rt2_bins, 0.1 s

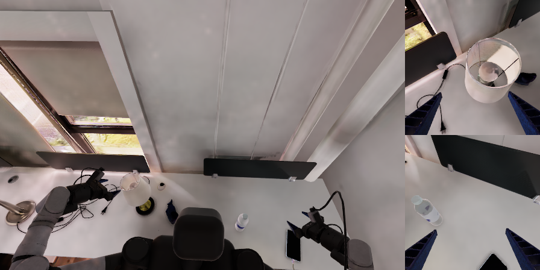R 248 -514 336, 71 40 -58, 48 -88 -1, 103. L 345 462 406, 63 -36 -68, -52 -85 -4, 103. Camera -79 -41 1293, 68 3 -73, 5 -100 0

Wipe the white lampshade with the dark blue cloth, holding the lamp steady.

0 128 128 128 128 128 128 0 134 127 135 130 124 130 0
